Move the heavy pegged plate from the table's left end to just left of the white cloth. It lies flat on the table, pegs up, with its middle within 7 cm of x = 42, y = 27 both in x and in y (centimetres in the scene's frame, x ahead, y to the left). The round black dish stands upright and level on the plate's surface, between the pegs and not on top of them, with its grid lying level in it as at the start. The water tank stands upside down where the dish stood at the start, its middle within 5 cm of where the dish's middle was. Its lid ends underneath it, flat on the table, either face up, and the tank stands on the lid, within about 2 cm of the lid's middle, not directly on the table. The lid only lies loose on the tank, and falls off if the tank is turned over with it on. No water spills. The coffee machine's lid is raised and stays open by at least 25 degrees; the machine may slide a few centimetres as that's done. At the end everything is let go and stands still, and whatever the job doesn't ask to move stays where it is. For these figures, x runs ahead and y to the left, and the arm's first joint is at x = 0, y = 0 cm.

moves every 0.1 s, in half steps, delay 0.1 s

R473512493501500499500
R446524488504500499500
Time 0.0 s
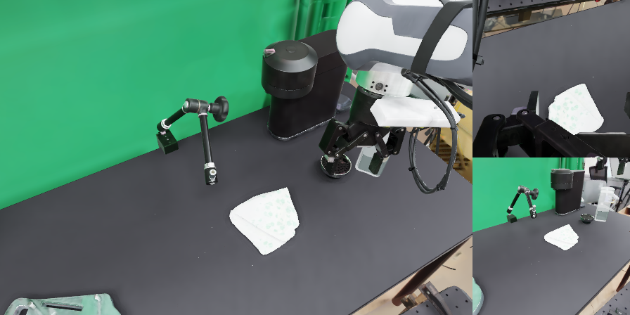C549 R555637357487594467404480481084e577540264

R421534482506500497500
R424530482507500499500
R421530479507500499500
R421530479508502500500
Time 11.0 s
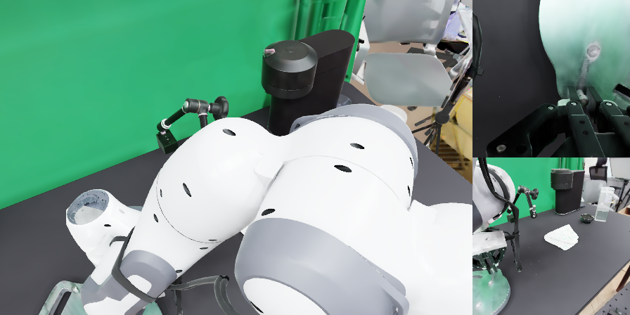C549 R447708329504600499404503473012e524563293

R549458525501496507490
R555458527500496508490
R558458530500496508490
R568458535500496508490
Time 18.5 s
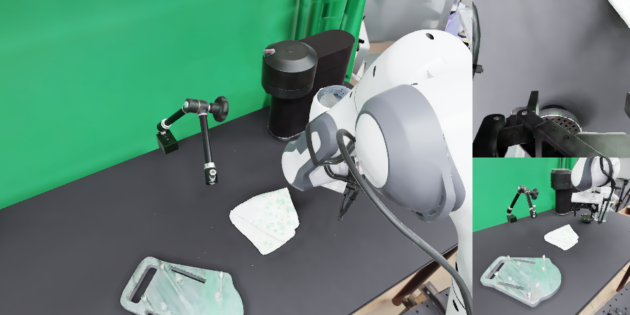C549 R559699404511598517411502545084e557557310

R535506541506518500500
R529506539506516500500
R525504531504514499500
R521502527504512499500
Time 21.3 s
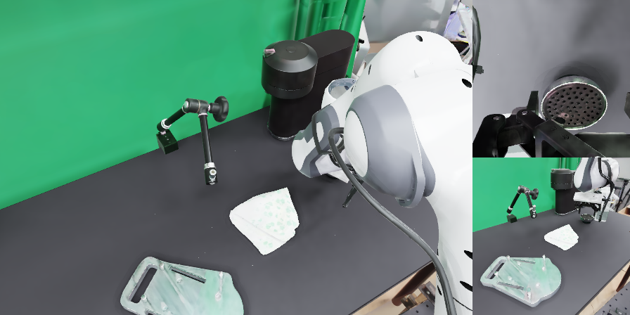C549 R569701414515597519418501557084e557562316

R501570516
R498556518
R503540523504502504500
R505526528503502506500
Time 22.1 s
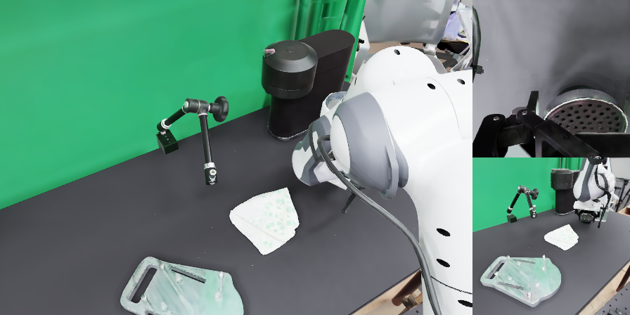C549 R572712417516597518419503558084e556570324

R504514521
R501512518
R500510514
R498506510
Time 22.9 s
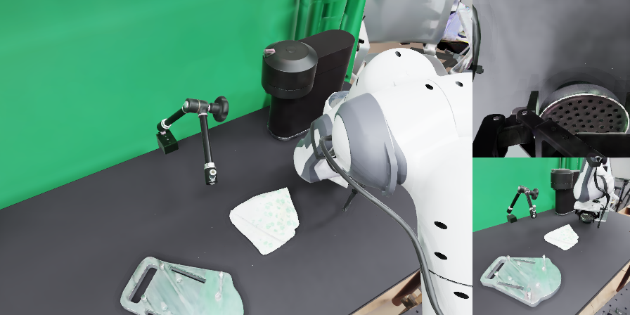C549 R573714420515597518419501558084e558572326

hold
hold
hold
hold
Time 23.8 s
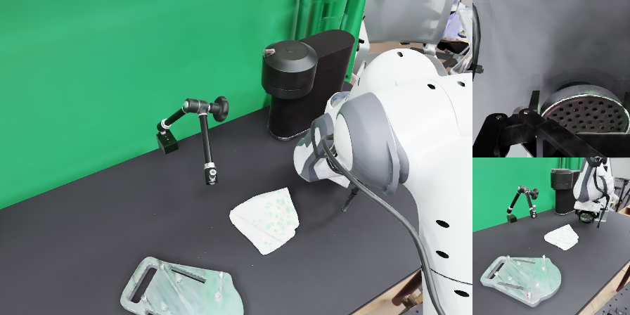C549 R573714421514597519418500558082e558573326

R501500499500500500460
R501500499500500500460
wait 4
R501486499
R501472499
R482440481
R464410466
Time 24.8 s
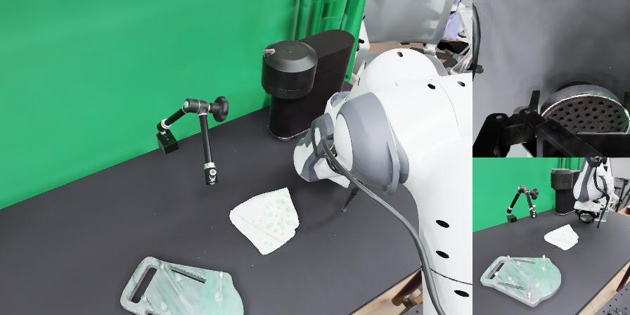C549 R573714421514597520418500558082e558572326

R444406443499504499490
R430416420496506499490
R425434406496508499490
R446454419496508499490
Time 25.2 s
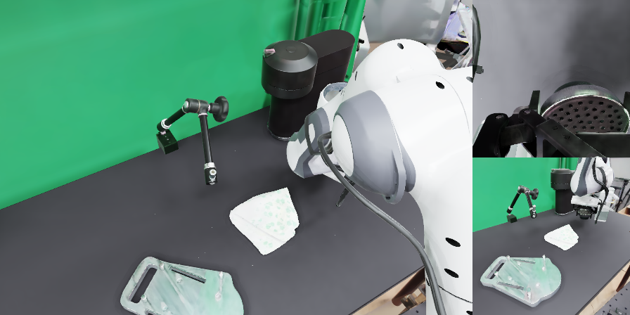C549 R565705418513597521418499558082e555566320

R451466419496510499490
R454472419496512499490
R447474415497514497490
R456476426497512497490
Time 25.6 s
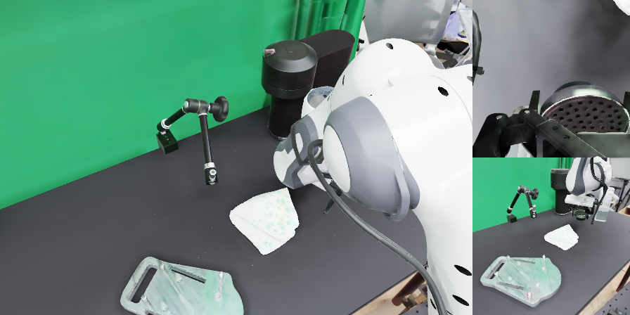C549 R556702409514597520420499560082e550561313

R450474426497512497490
R448474424497512497490
R444472417497514497490
R456474429499512499490
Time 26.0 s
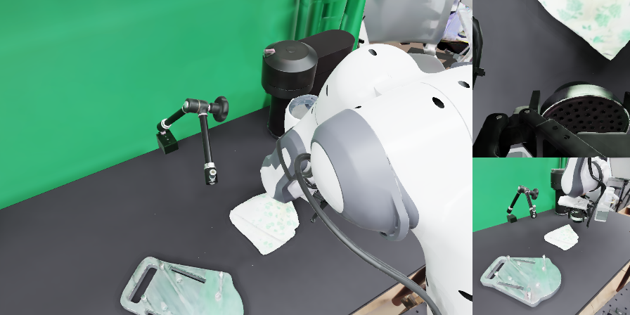C549 R547701401515597519423499564082e546558307

R453474426499512499490
R451474425499512499490
R446474419497514497490
R456476429496512499490
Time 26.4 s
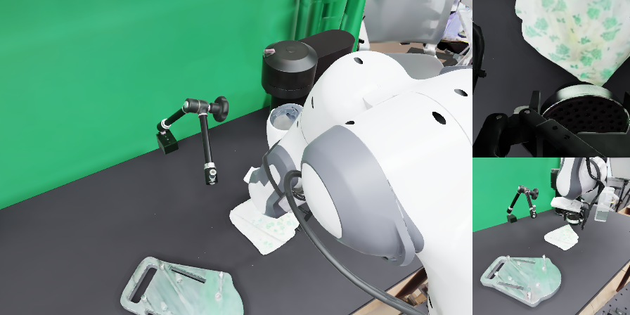C549 R539700394516597519426499567082e543556302

R453476429497512500490
R453476429499512499490
R449474422499514499490
R458476432499512499490
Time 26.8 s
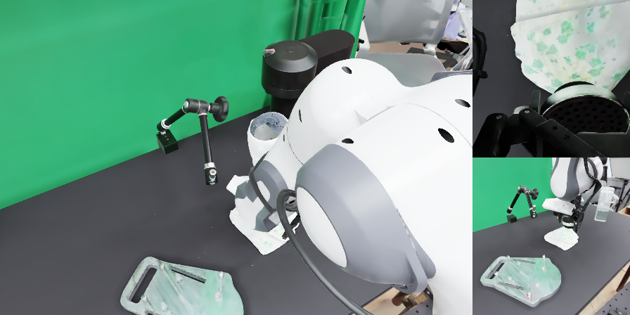C549 R530700386516597518429499570082e540554297

R456476429499512499490
R454476427499512499490
R447476423497514497490
R458478434497512497490
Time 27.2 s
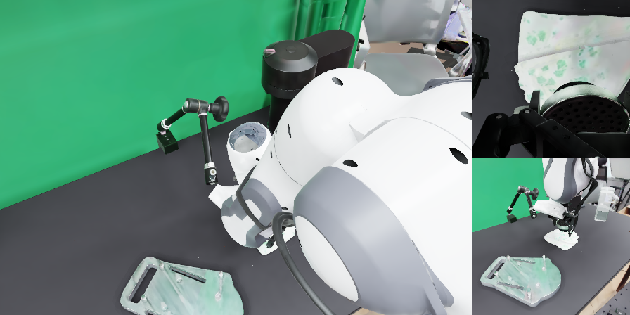C549 R520699376517597517432499574082e539553291

R457476433499512499490
R457476433500512497490
R451476427500514497490
R463478436500512497490
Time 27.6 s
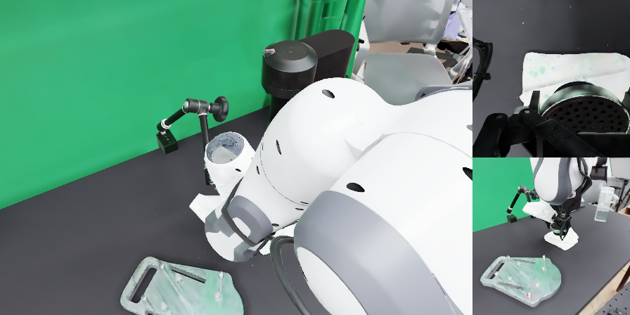C549 R511698368517597515436499576082e538551287

R460478436500512497490
R458478434500512497490
R450476429500514497490
R460476439500512497490
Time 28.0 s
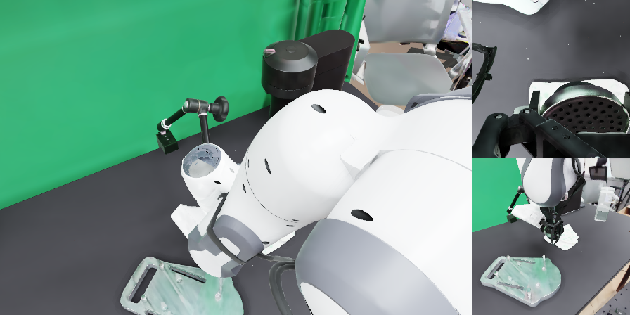C549 R502697359518597515439499579082e537551283

R455476437500512497490
R451476439500512497490
R444474434500514497490
R454476447500512497490
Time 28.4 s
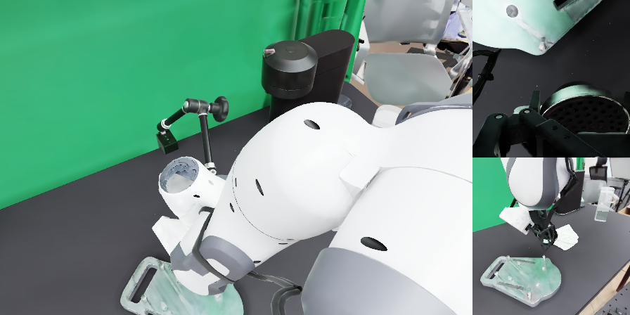C549 R494697350518597514442499582082e536550280

R450476446500514497490
R447476443500514497490
R437476436500516497490
R450478446500514497490
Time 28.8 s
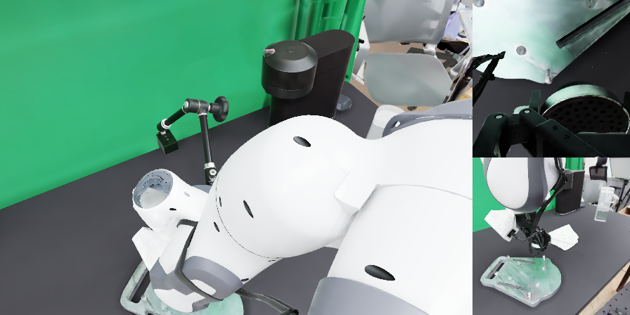C549 R486696343519597513446499584082e535550277

R447484443500516497490
R445492444500518497490
R438498440500518497490
R451500453501516496490
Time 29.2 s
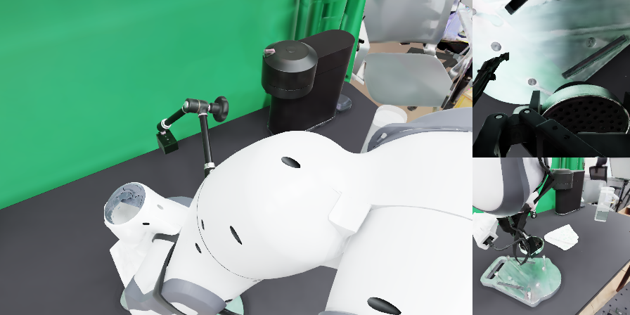C549 R477695334519598512450499586082e533550274

R455520460500514494490
R464534468500514494490
R468542473500514494490
R471540478503514494490
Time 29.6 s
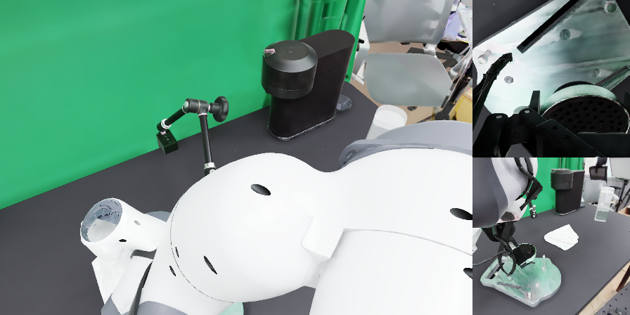C549 R470697327519598510454500589082e529553273

R479538487503512494490
R484534496504508496490
R489528500503506497490
R491524503503506500490
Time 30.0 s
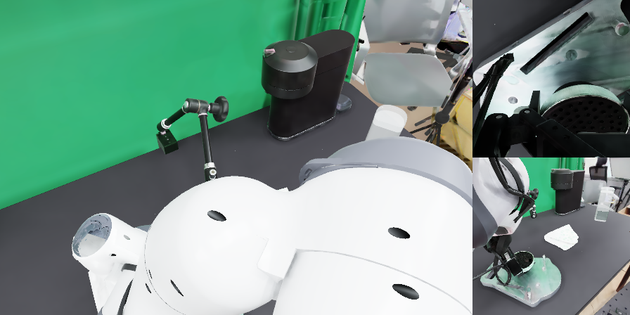C549 R468704324522597509456501590082e524556272

R491520503503506500490
R491518503503506500490
R491516503
R491516503
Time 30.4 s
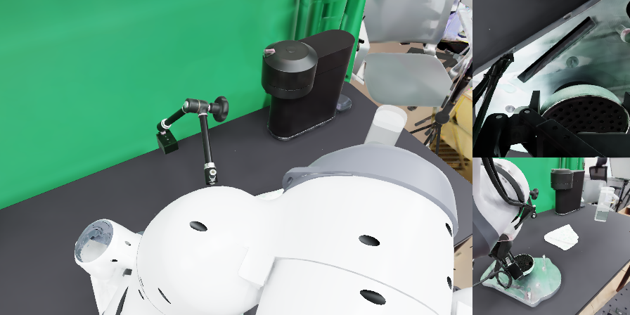C549 R468707324522597509457501590082e521558272

R494510503
R494506503
R494502503
R494502503
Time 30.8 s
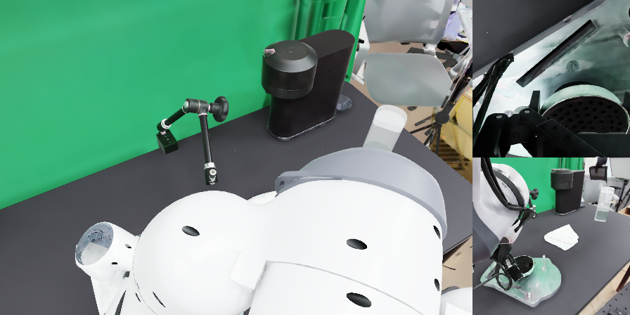C549 R468709324522597509457501590082e520559272

R494502503
R494502503
R494502503
R497502503
hold
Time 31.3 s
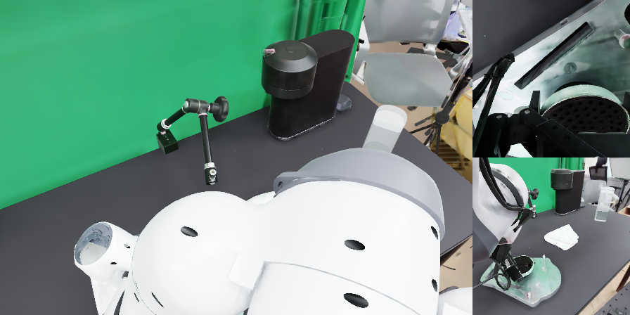C549 R467709325521597510458500591081e520560272

hold
hold
hold
R503502500499500499514
hold
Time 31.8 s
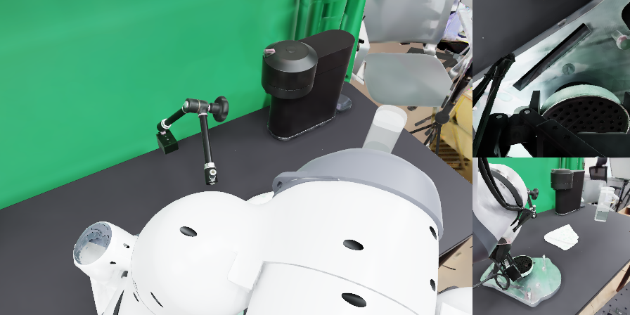C549 R467709325521597510459500591081e519560272

hold
hold
hold
R499494499
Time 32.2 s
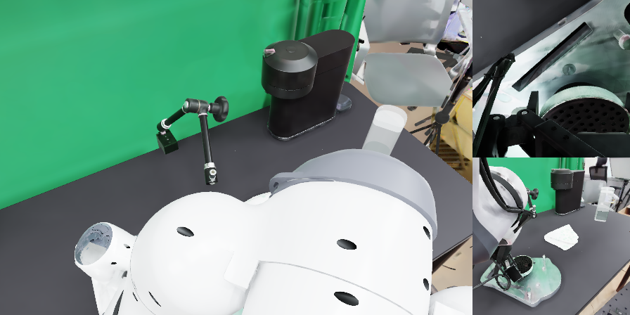C549 R467710325522597510459500591085e519560273

R500492497
R500494497
R501494496
R503494497
R485480487
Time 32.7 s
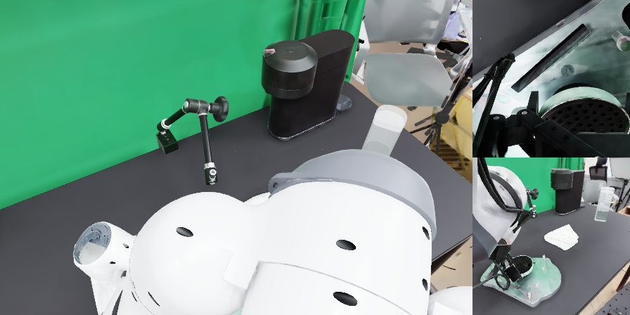C549 R467710325522597510459500591085e519560272

R466466480
R459426484501498499500
R460392491504496499500
R490380535509492492500
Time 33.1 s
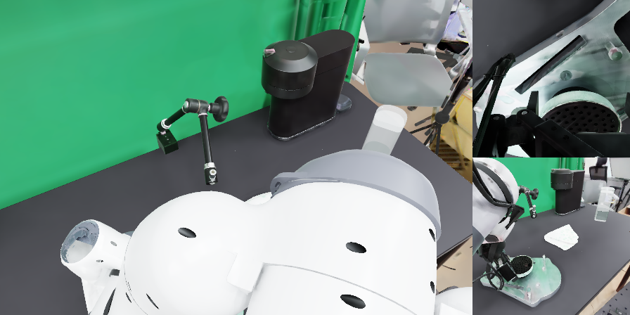C549 R463705323523597509458502591085e520559272

R520380578514486486500
R543406601517486483500
R550432605517484483500
R548452598516482485500
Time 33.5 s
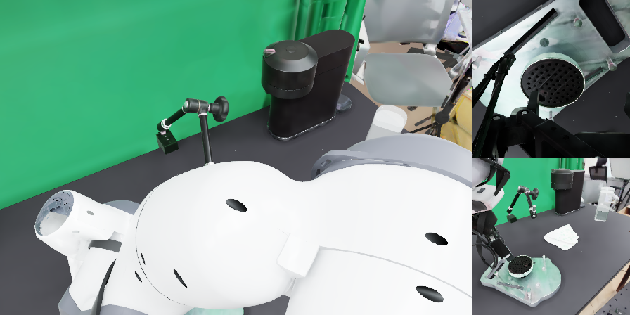C549 R463689332527595514454500589085e526555272

R535470573513484487500
R533472571511484486500
R535468575511484486500
R539462588513484485500
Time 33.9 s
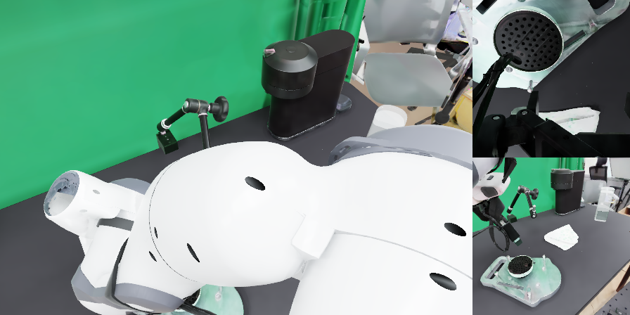C549 R468685342531593519450499587085e528554273

R530468577511486489500
R532468578511486489500
R533468580511484486500
R536464588513482485500
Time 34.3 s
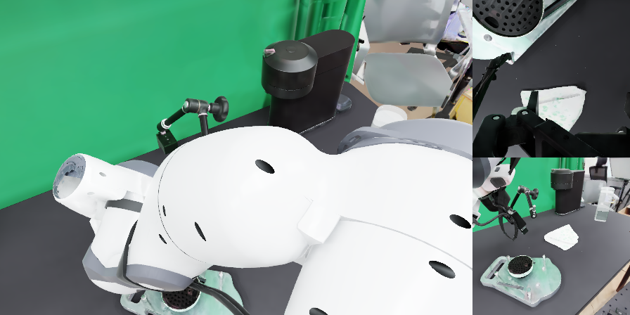C549 R474680354535590525445498583085e528553275

R530470574510486487500
R529470578510486487500
R532468581510486487500
R534466592511484486500
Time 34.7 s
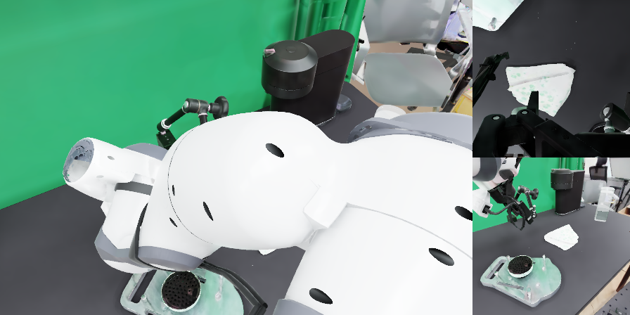C549 R478675364538587530441498581085e529553277

R529472578511486489500
R529474581511486489500
R529474584510486487500
R530472594510486487500
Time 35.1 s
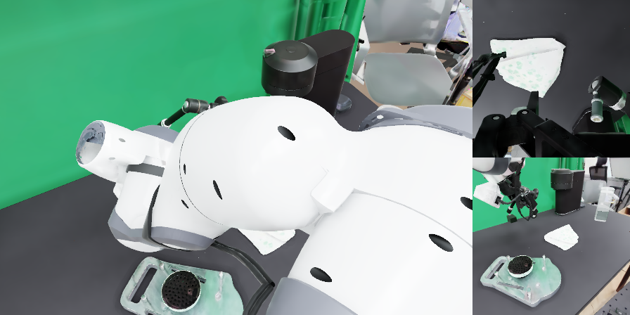C549 R484671374540585534438498578085e530553279

R523478581510488490500
R525478585510488490500
R525478588510486490500
R526474598510486490500
